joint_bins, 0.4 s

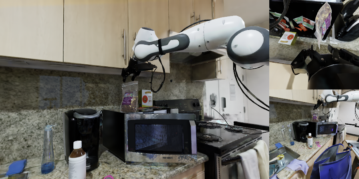R joints -16 17 0 -70 -16 130 11, 763 -251 494, 58 -39 -71, 39 90 -17, 66. Camera 290 522 395, 48 -87 4, -88 -48 -1

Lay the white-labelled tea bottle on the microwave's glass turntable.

127 96 128 87 130 135 126 191
